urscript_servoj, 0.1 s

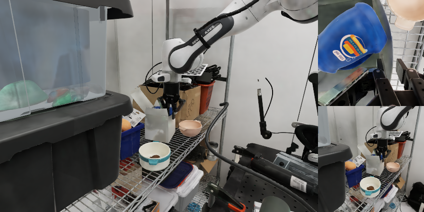R joints -37 47 32 -92 -30 130 -93, 676 -118 131, 0 0 -100, -98 -17 0, 26. Camera 185 579 453, 60 -74 -30, -78 -63 0
servoj([-0.6428, 0.8177, 0.5632, -1.6117, -0.5309, 2.2766, -1.6302])
rq_move(180)

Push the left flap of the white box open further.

servoj([-0.6460, 0.8067, 0.5674, -1.6127, -0.5223, 2.2628, -1.6276])
